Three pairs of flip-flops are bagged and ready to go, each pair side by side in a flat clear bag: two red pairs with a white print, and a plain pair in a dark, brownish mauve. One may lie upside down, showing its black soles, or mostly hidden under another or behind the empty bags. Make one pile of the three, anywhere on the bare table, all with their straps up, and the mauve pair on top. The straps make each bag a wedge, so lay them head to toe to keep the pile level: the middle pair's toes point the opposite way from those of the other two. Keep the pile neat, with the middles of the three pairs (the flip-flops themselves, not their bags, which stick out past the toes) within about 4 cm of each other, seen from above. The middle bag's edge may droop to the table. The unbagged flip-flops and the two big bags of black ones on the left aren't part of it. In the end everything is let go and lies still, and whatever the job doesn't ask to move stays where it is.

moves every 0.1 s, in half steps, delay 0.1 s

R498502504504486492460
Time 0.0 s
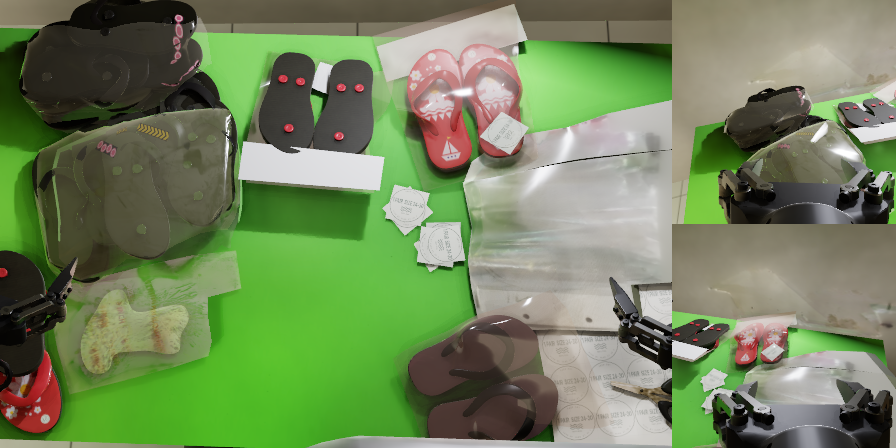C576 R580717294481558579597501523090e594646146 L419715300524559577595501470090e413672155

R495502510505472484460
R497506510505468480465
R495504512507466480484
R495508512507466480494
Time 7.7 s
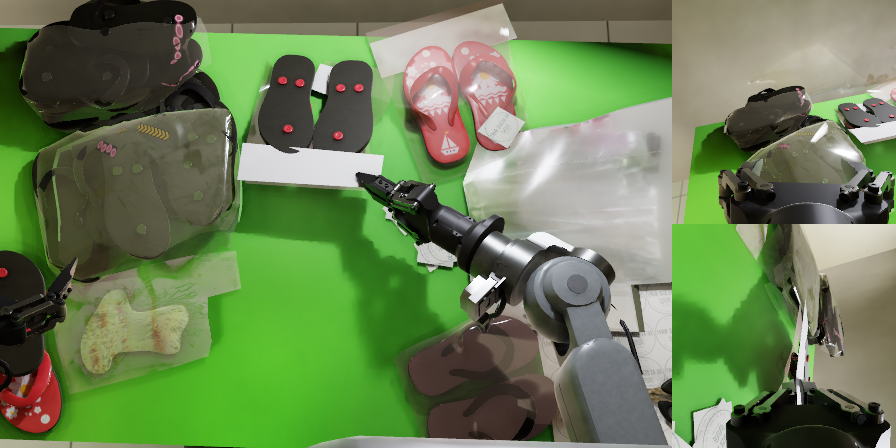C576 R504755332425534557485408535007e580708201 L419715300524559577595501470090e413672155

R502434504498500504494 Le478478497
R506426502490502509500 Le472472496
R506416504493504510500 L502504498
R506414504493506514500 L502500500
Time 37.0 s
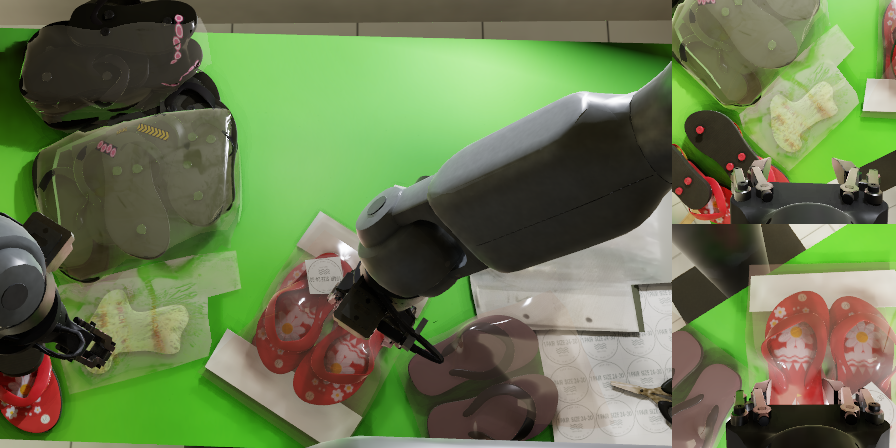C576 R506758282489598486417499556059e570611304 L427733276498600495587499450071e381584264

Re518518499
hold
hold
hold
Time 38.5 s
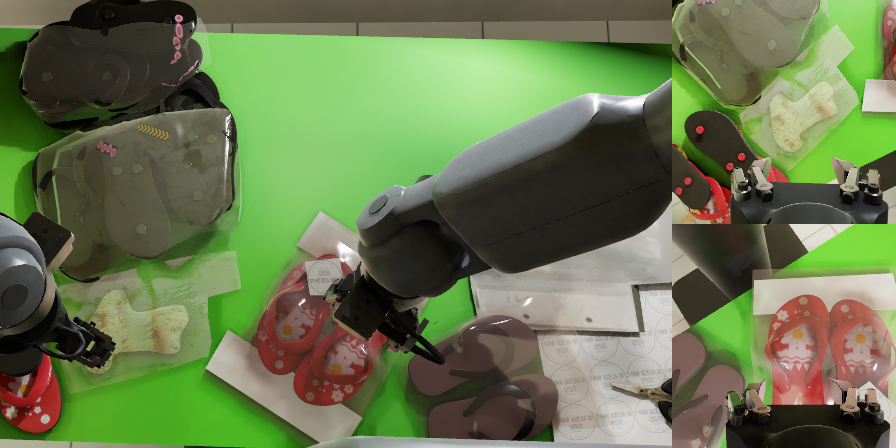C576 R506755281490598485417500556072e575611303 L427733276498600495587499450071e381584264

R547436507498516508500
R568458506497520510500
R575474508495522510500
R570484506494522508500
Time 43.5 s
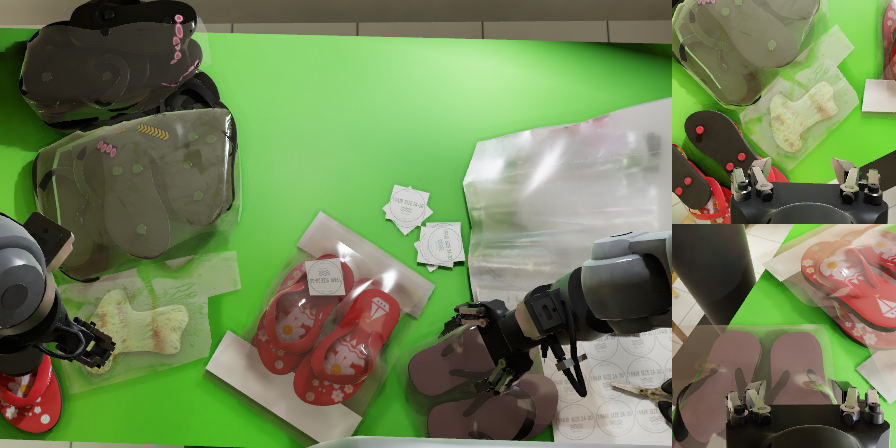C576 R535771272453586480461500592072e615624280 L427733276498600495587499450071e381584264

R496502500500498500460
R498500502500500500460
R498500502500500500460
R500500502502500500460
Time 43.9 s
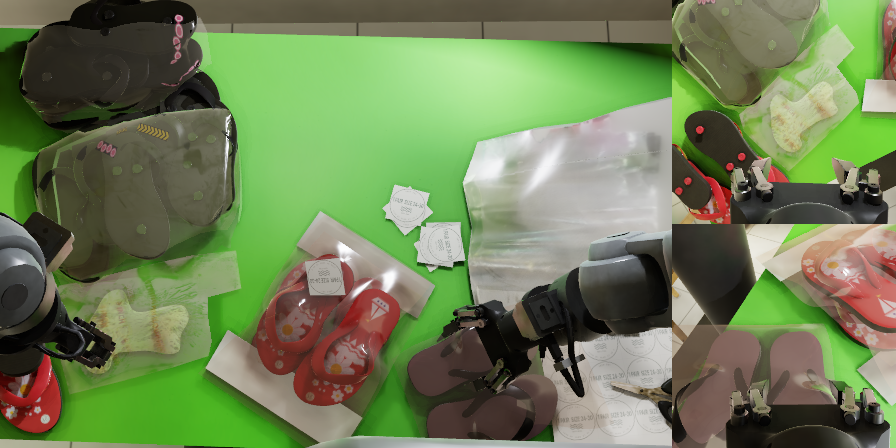C576 R534771272453586480461500592066e615625280 L427733276498600495587499450071e381584264

hold
hold
hold
hold
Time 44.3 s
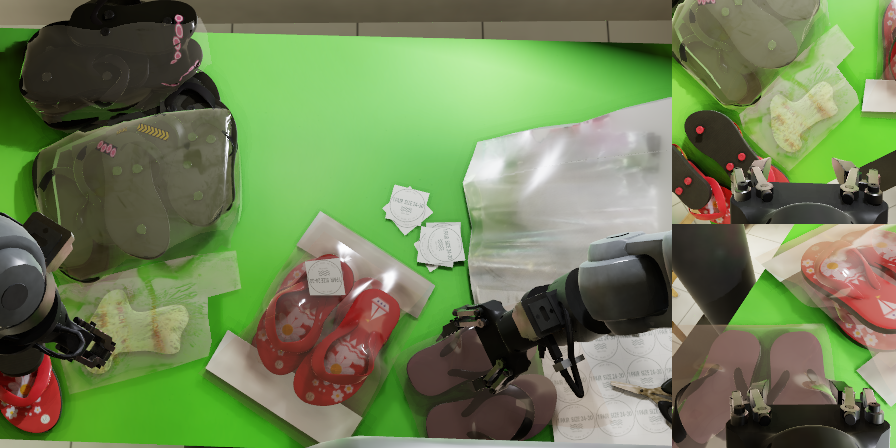C576 R534771272453586480460500592066e615624280 L427733276498600495587499450071e381584264

R500468500
R500434500
R496416502
R496414504500500500490
R476416505500490500490e495438488
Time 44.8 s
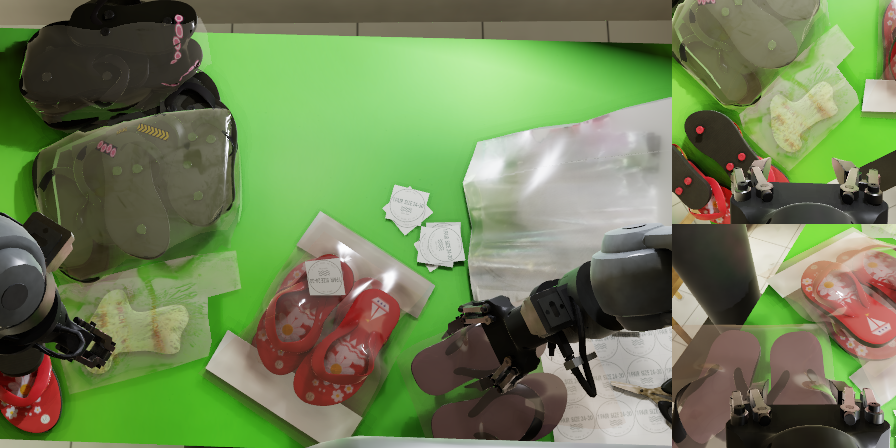C576 R535759272454587480460500592066e618616276 L427733276498600495587499450071e381584264

R454414509502480502490
R439440514502476502490
R429466516502476500490
R433480512500478500490
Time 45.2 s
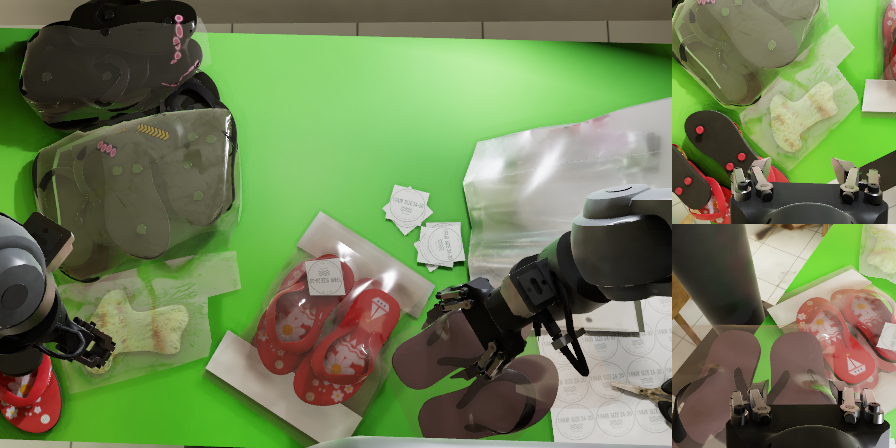C576 R526746274457587475450500587066e613607278 L427733276498600495587499450071e381584264

R430490510500480500490
R429498512500480500490
R428500510500480500490
R428502510500482500490
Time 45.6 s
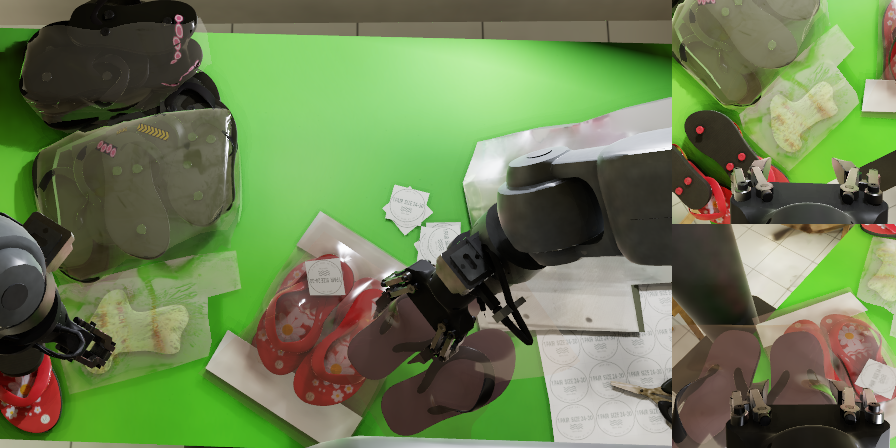C576 R512744277460587470439500579065e600607289 L427733276498600495587499450071e381584264

R426502510500482500490
R426500510498480500490e417504545
R426502510498478502490e412508541
R427508512500478500490
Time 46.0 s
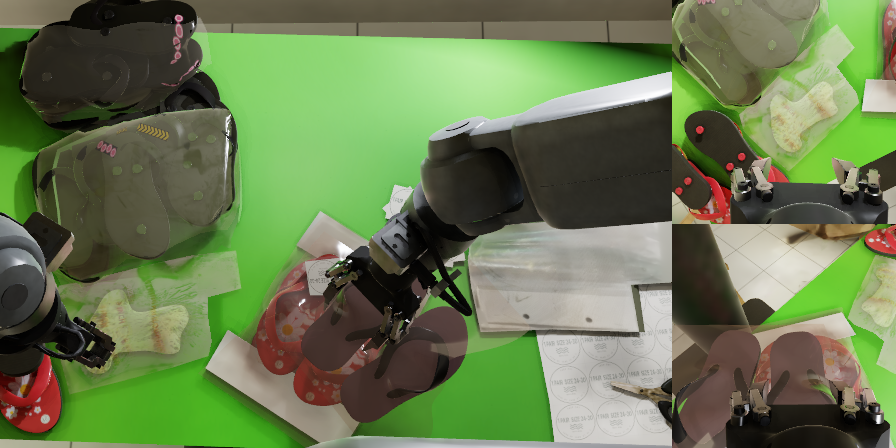C576 R498744281464587465430500571065e586609298 L427733276498600495587499450071e381584264

R432508510500480500490
R454504503500486502490
R466514500500488500490
R470520498498486500490e475542514
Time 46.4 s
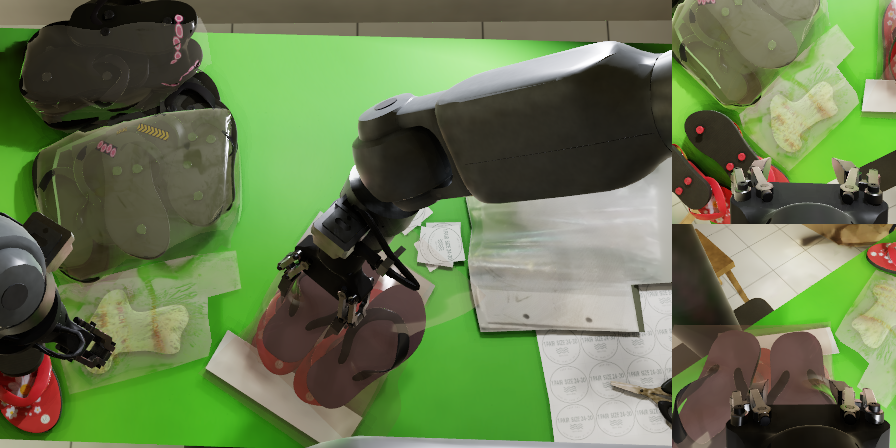C576 R488746283468587462422499563065e573612303 L427733276498600495587499450071e381584264

R468520498498486500490e481548511
R472516496498490502490
R484508495500494502490
R494510494
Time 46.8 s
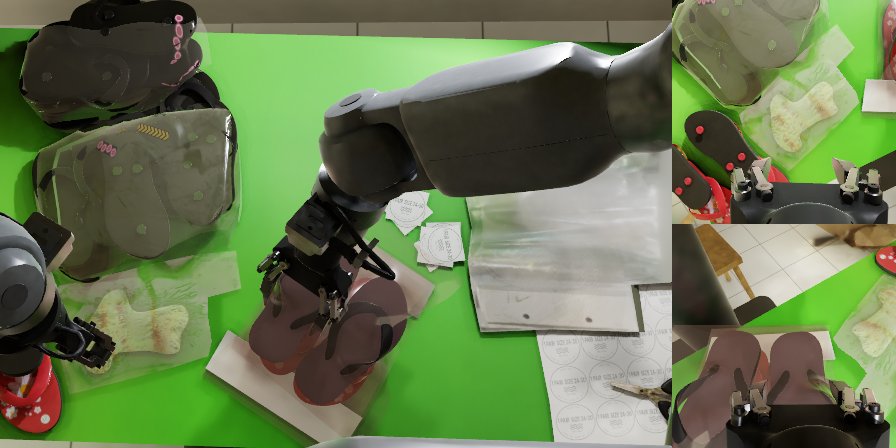C576 R483749284471587459418500557065e570619305 L427733276498600495587499450071e381584264

R498512496e514534499
R498514496e518540499
R496512494
R498512496
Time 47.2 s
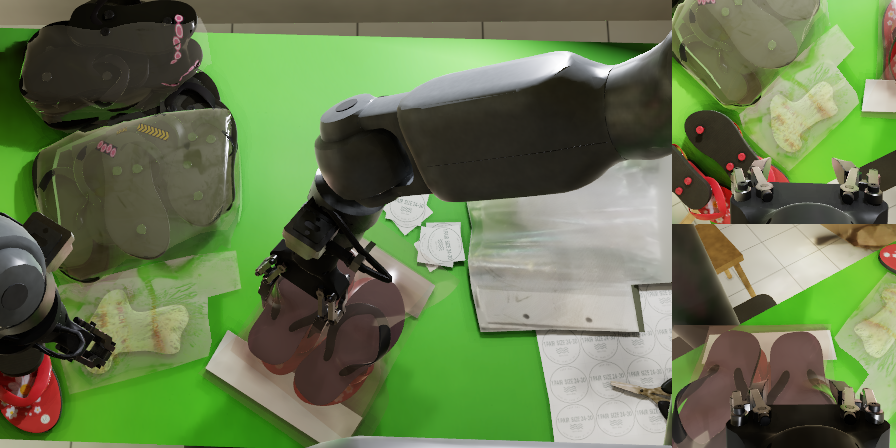C576 R483752283472587459417499556065e571623305 L427733276498600495587499450071e381584264

R498512498
R500510498e510528497
R500506496e512524497
R496500496
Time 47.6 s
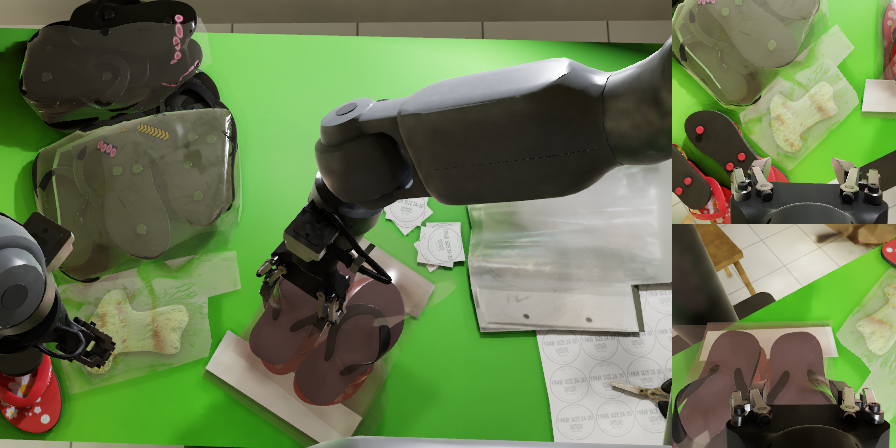C576 R483754283472587459417499556065e572626305 L427733276498600495587499450071e381584264

hold
hold
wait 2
R500498498500500500514
R500498498500500500514
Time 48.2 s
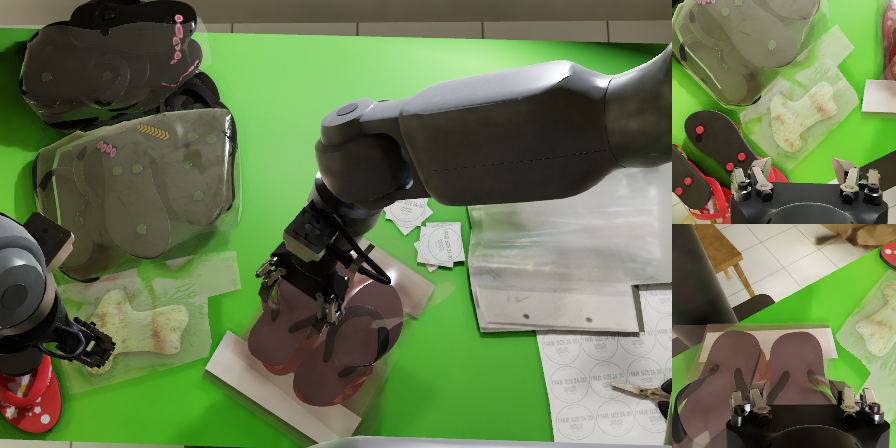C576 R482754283472587459417499556066e572627305 L427733276498600495587499450071e381584264

R500500498500498500512
hold
hold
hold
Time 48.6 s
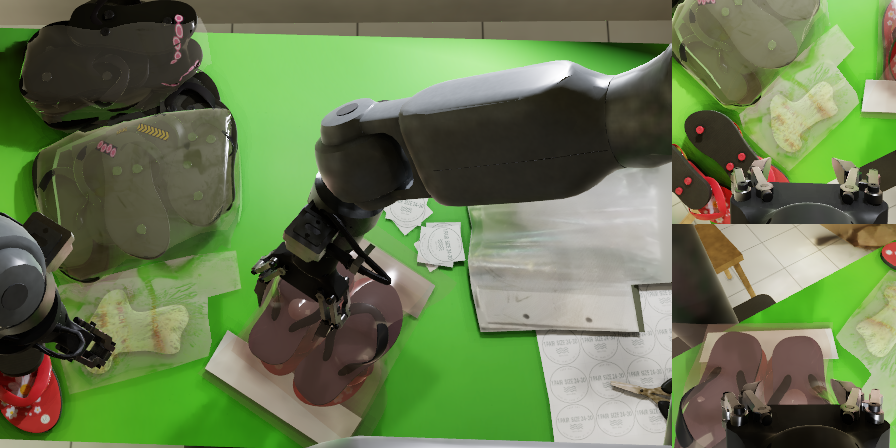C576 R482754283472587459417499556078e573627305 L427733276498600495587499450071e381584264

hold
R504468508
R509434516
R518430539
R529444554
R538466564
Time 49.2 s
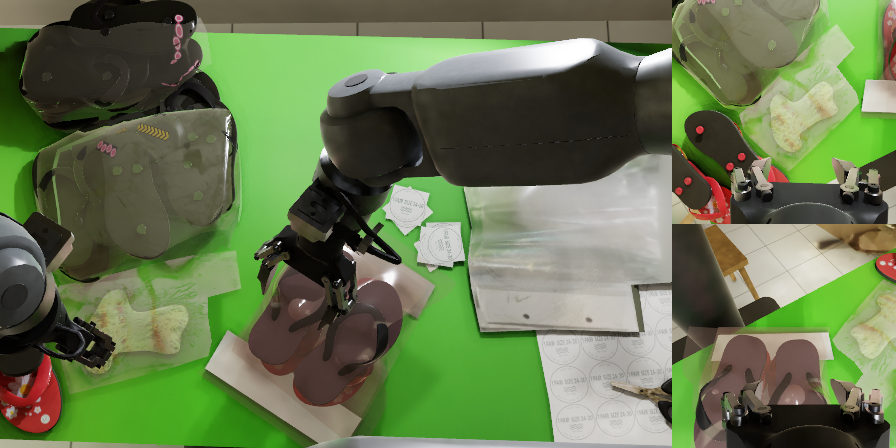C576 R485743287473586458416500554078e576620304 L427733276498600495587499450071e381584264

R538476568
R536484560
R535486558
R535488558
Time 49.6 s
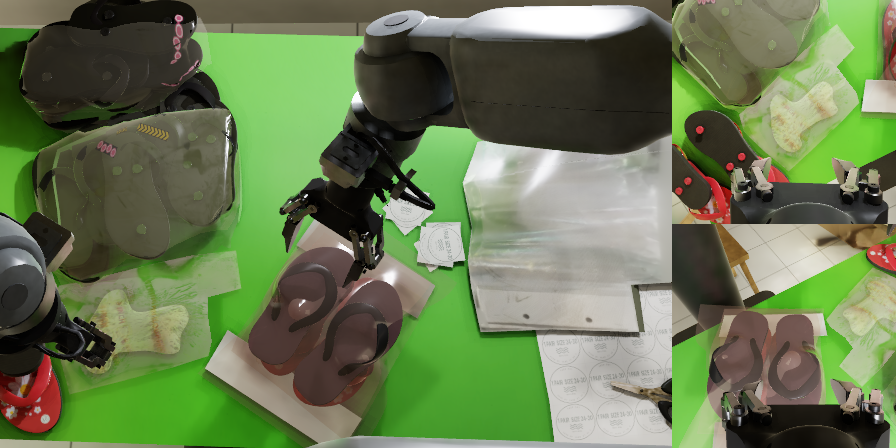C576 R492738298472586458416499554078e581617302 L427733276498600495587499450071e381584264

R533488556
R522492535
R518494527
R520494525
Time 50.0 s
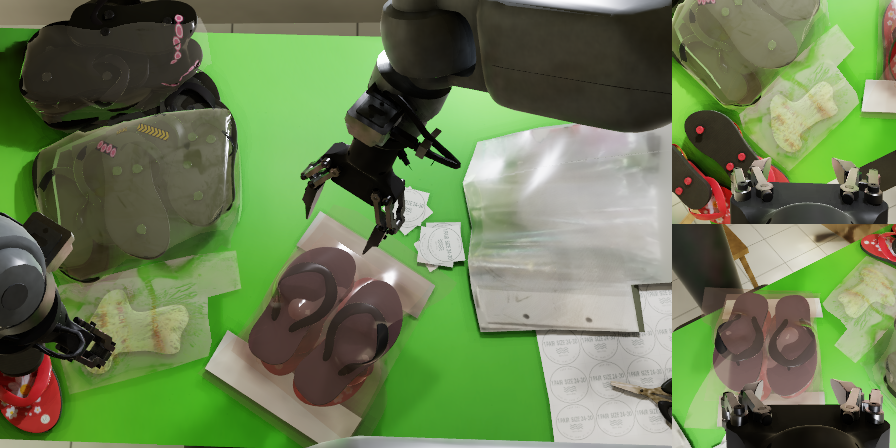C576 R498736307472587459416499555078e583616301 L427733276498600495587499450071e381584264

R520494529
R515496523
R511496519
R511496515
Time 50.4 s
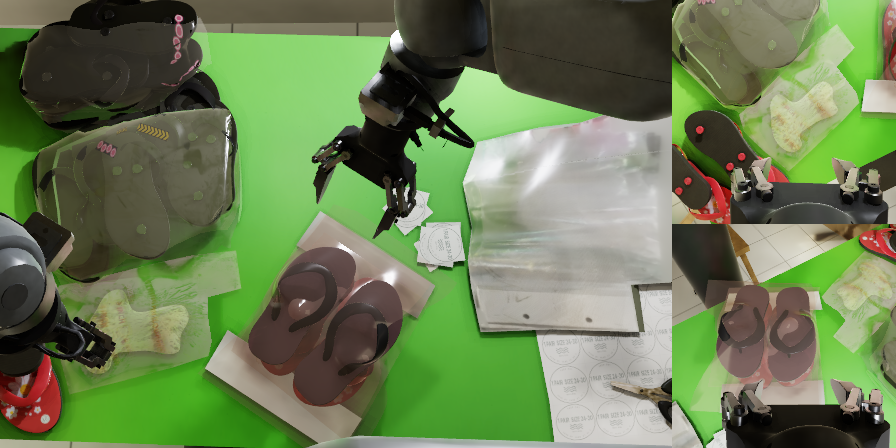C576 R501735311472587459416499555078e583616301 L427733276498600495587499450071e381584264

R509496514
R509498512
R509498512
R509496512
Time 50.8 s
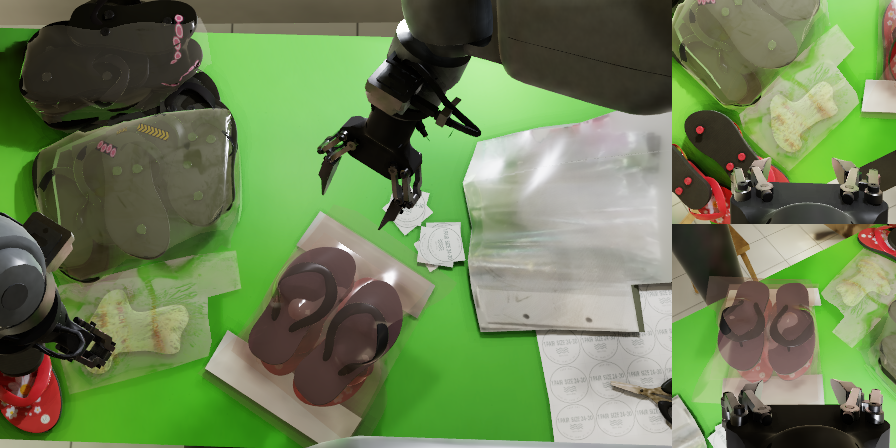C576 R502735314472587459416499555078e583616301 L427733276498600495587499450071e381584264

R506498508
R502500504
hold
hold
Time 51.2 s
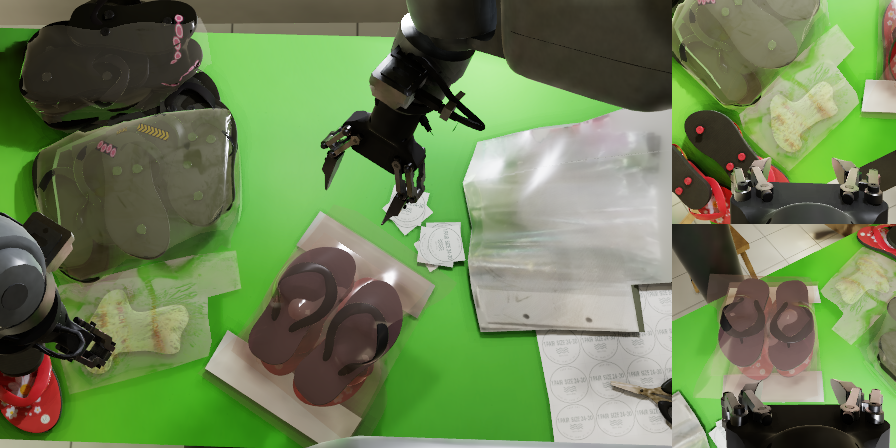C576 R503734315472587459417499555078e583616301 L427733276498600495587499450071e381584264

hold
hold
hold
hold
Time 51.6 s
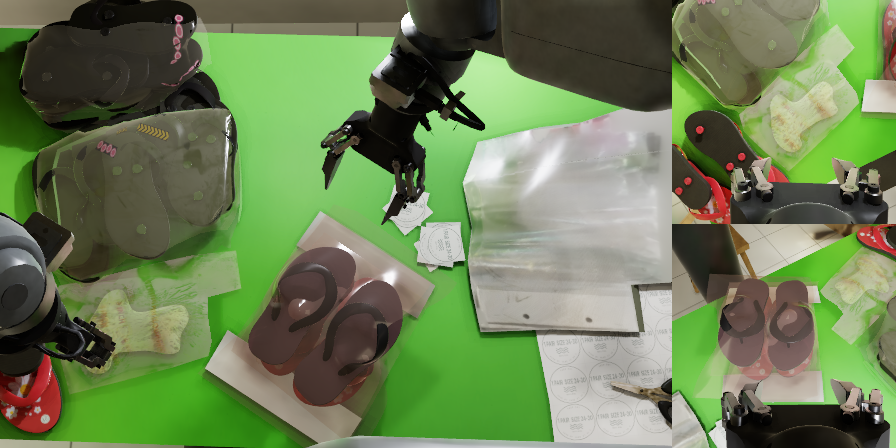C576 R503734315472587459417499555078e584616301 L427733276498600495587499450071e381584264

hold
hold
hold
hold
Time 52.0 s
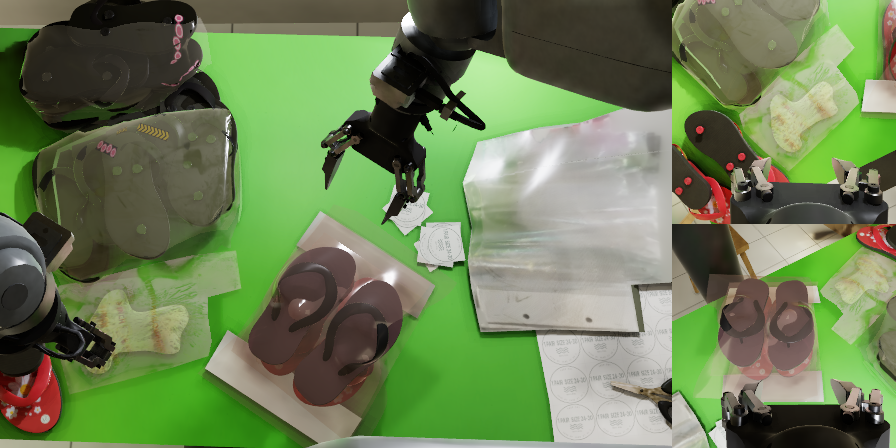C576 R503734315472587459417499555078e584616301 L427733276498600495587499450071e381584264

hold
hold
hold
hold
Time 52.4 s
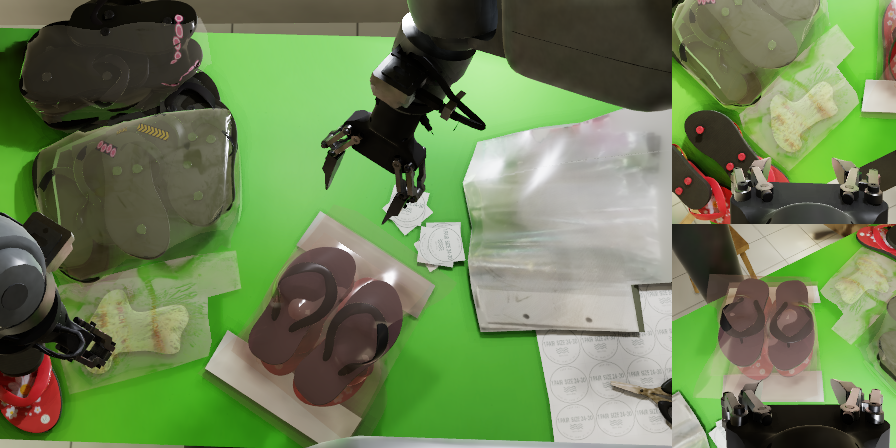C576 R503734315472587459417499555078e584616301 L427733276498600495587499450071e381584264

done
